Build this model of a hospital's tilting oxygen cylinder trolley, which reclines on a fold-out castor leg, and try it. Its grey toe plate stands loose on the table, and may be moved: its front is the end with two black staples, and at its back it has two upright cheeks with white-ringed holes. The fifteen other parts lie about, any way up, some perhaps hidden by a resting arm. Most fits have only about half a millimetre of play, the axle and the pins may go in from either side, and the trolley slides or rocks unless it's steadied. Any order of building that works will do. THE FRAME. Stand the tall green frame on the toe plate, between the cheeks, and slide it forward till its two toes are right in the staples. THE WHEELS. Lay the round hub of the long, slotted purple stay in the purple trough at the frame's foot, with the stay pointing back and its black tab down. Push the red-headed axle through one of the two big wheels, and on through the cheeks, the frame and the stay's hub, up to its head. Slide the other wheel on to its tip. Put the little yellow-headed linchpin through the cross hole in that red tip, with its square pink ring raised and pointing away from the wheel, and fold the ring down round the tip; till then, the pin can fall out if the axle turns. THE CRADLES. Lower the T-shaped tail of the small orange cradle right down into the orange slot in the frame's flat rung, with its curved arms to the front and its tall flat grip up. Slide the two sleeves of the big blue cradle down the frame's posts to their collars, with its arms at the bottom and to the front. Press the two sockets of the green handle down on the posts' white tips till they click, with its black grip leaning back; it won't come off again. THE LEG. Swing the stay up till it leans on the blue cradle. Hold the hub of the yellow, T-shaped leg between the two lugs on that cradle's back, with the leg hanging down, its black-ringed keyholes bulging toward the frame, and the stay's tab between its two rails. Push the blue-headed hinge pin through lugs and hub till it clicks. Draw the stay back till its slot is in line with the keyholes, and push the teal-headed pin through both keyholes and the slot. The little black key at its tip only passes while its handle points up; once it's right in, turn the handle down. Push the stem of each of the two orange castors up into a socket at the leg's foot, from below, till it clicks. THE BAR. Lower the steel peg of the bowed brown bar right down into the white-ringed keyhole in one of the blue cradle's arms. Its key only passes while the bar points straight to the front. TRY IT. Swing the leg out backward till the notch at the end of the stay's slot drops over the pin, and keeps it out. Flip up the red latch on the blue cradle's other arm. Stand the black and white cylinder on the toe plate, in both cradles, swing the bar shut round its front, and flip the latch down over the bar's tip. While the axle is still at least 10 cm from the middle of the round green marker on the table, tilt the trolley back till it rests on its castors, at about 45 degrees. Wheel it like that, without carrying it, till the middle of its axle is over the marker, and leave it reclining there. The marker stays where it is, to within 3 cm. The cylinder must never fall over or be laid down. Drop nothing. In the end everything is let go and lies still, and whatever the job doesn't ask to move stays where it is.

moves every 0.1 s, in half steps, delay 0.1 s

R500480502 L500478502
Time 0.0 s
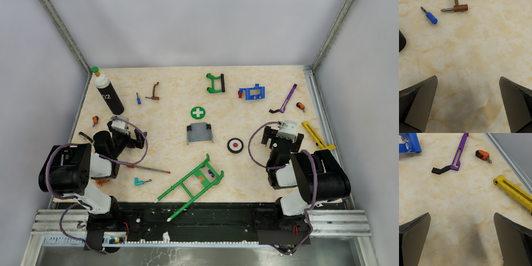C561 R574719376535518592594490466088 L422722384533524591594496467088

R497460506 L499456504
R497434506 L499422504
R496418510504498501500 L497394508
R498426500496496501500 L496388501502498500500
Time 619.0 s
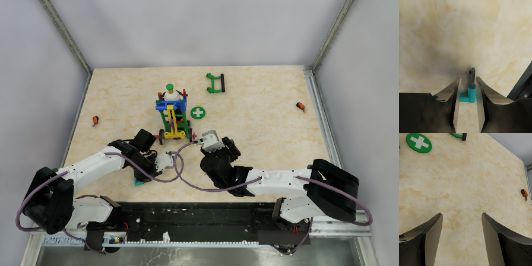C561 R513703357499525597586451513054 L440732332528596502524495403021

L489518480495502503500
L491514480495502503500
L494508487
L499502496
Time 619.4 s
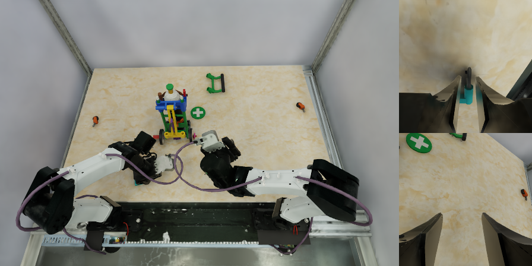C561 R513703357499525597586451513054 L438735330527596500524493403021

hold
hold
L500500500500500500479
L500498500500500500479
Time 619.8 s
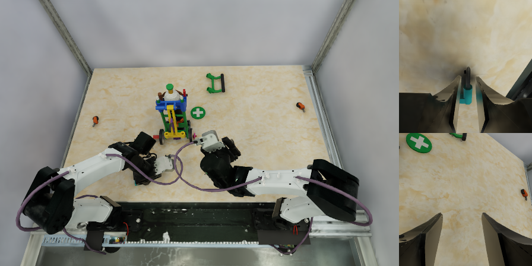C561 R513703357499525597586451513054 L438735330527596500524493403017

L500498500500500500488
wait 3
L500486500
L500472500
L500460500
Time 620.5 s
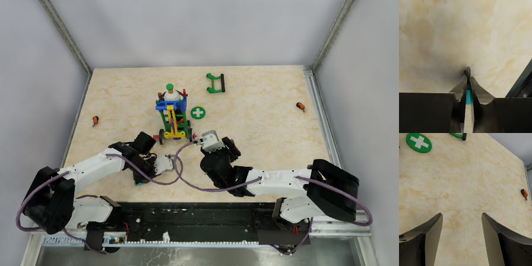C561 R513703357499525597586451513054 L438735329527596500524493403005

L502448502
L505442507
L504442503
L502458498
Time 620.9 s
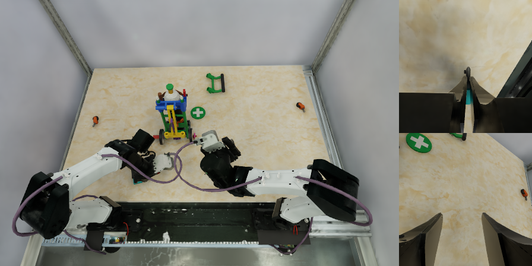C561 R513703357499525597586451513054 L438729330527596500524494403005

L500470498
L500482498
L502484500
L505484505
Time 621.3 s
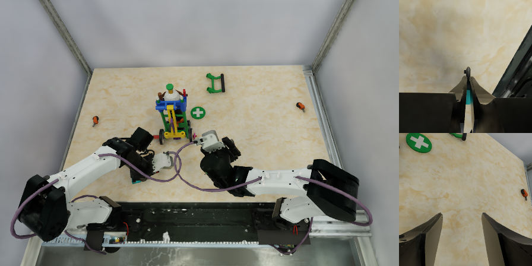C561 R513703357499525597586451513054 L437727329526597499524493403005

L505484505
L505486507
L504492503
hold
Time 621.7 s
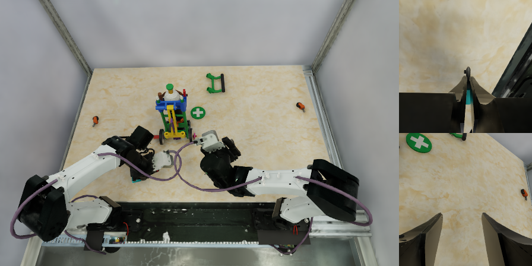C561 R513703357499525597586451513054 L438725330527596500524493403005

hold
hold
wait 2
R528500490500504514500
R554502479499508528500
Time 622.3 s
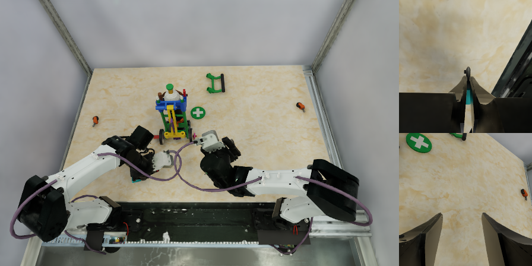C561 R513703357499525597586451513054 L438725329526596500523493403005

R552500480499508528500
R557492477502508537500
R559494475499508540500
R557504477498506534500
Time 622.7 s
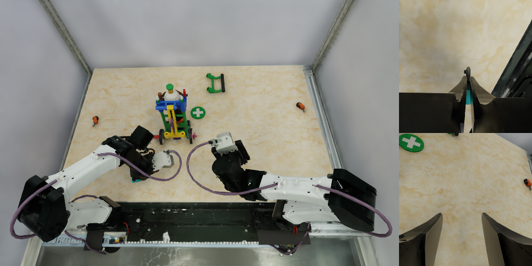C561 R523703353500524597593465508054 L438725329526596500523493403005

R563502474498508538500 L518492503502498500496
R561506472497506540500 L537484506504498503496
R549514474495502530500 L537484506
R547514475493502527500 L547482510505492505496
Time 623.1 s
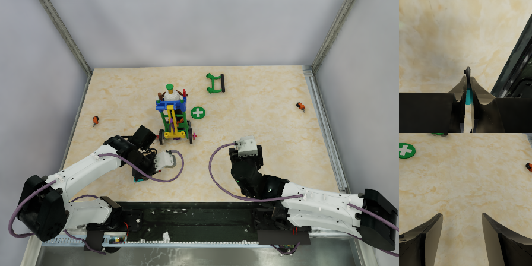C561 R534701349501521598599487502054 L444722329529596501521494402005

R540514478492502523500 L551482509505488507496
R536520480491500517500 L551482511507488507495
R523520484492498511500 L560478514507486505496
R506518491493496503500 L560478516509482508496
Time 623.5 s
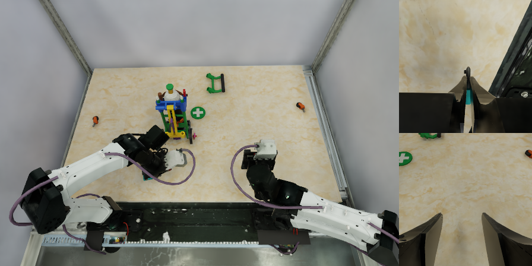C561 R541700347502521598600502498054 L453718329528596503522496403005

R495520495492494497500 L568476515509482508496
R492516497495494495500 L575474514509484508495
R492510497494494497500 L572474516509482508496
R492508499496494497500 L570474516509480508496
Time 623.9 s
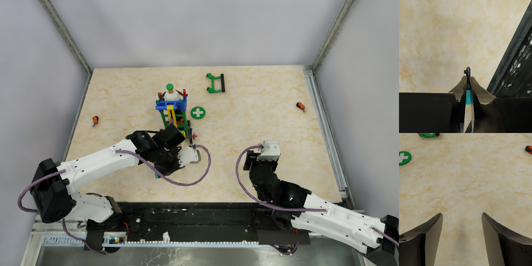C561 R541702346501523597600501498054 L466712330529596507525500403005

R492506499496494497500 L570478520507478507495
R494502499 L569480522505474507495
L569482524505474507496
L567492536497464504495
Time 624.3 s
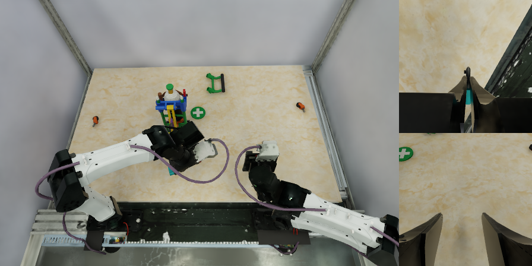C561 R540703346499525597600500501054 L480706332529595511533501405005

L565498547490456500495
L537508543492462501495
L527514547488458500495
L520518548482456497496
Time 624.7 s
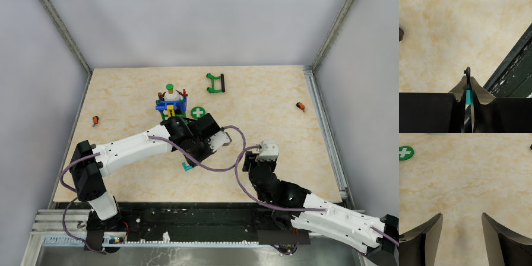C561 R540703346499525597600500501054 L489705337529595512547497412005

L534514561479450492495
L540520565477448490496
L536524561473448491495
L537522557473448489495
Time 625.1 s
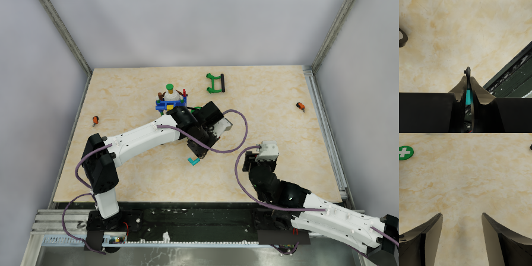C561 R540703346499525597600500501054 L496706345531594510565486425005

L539520557471448489495
L537520557471448489496
L537520557471448489495
L537522559471448489495
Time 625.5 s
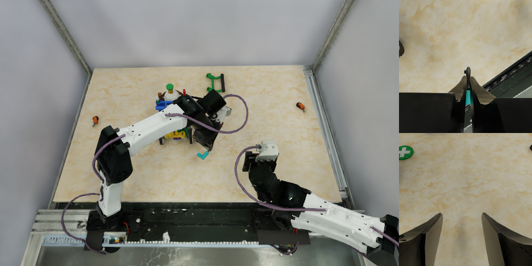C561 R540703346499525597600499501054 L502706353536593507578475443005

R489498506501500496500 L537522559471446489495
R478498511502498490500 L537522559471446489496
R454498521501494480500 L537522559471446489496
R439490528504494474500 L537522559471446489495
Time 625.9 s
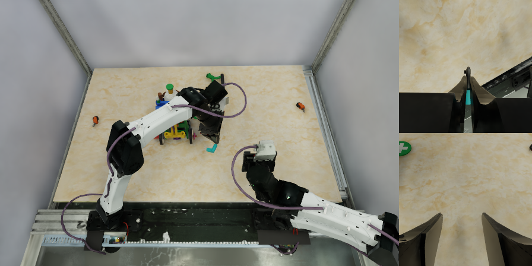C561 R539706347500528596600491502054 L510708362541591505587462469005

R419480537507492471500 L536522561471448489495
R406466541511490473500 L534524561471448489495
R425458534512492488500 L521522546477460492495
R432458531514492490500 L514524539479466494495
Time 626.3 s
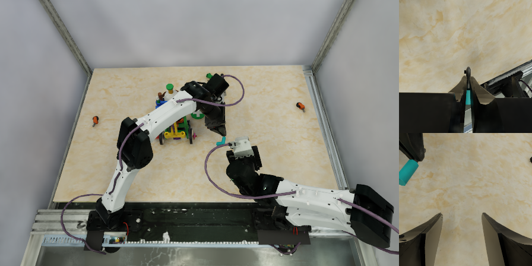C561 R528709351501531595594468509054 L516709370546589505589454494005

R440458529513494492500 L511520532483472495495
R439468528510494488500 L512518535485474495495
R446474521510496489500 L507520532488478496495
R455472517509496493500 L500522524490486498495
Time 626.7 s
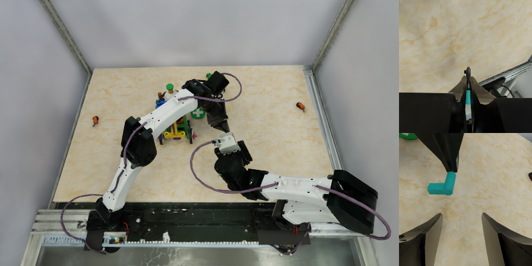C561 R521707355500530596591459512054 L519709373549587504587451507005

R461472514509498495500 L495522519494490501496
R465472514509498497500 L495522517496494501495
R467474513509498497500 L493522517498494502495
R470478511508498499500 L493522517
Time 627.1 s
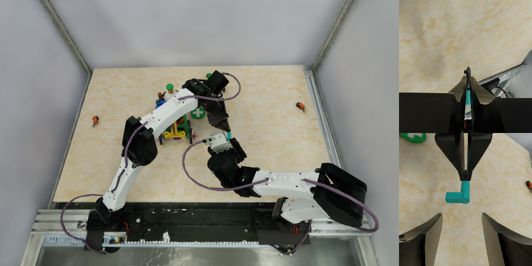C561 R518707357500529596588455514054 L519709373549587504586451510005

R470478509506498499500 L493522517
R468478509506498499500 L493522515
R472478508506500501500 L496518512
R477480504508500503500 L499510508
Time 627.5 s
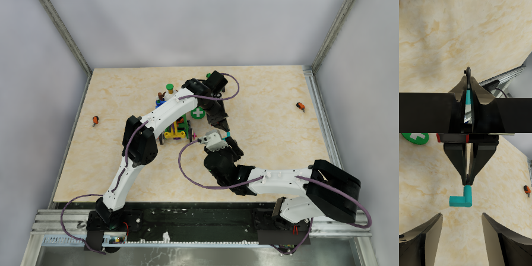C561 R515707358500529596586451515054 L518711375548588504587452513005

R484482501507500505500
R486480500507500507500
R488482500507502507500
R488482500505502507500
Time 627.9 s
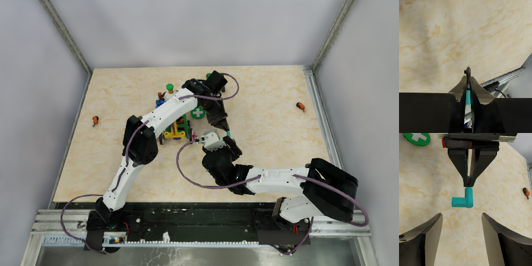C561 R514706359500528596585449515054 L519711376549587505586451513005

R490484500505502507500 L499502496
R492488501503502507500 L499502496
R496494501 L499500496
hold
